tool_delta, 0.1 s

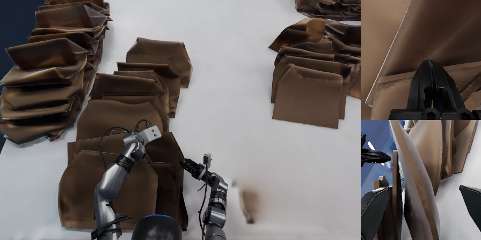R 32 944 321, -83 -4 56, 25 87 43, 82. L -129 862 369, 14 93 33, 47 23 -85, 0. Camera 1028, 2 87 49, 100 -2 0

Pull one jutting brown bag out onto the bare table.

R497498505500499500500 L497500506500499500500
